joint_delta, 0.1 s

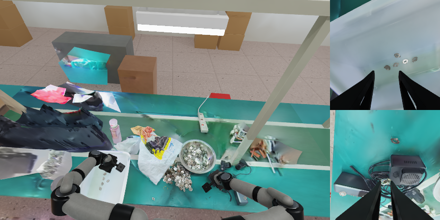R joints -74 65 -100 -110 -25 18 -52, 356 -287 100, 13 -23 -96, 85 53 -1, 15. L joints -69 74 -84 -86 -7 -14 -56, 372 403 137, -1 0 -100, -95 31 1, 40. Camera -82 54 1170, 70 3 -71, 7 -100 3

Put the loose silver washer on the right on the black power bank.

R497523512507526490500494 L475509477449447460519501
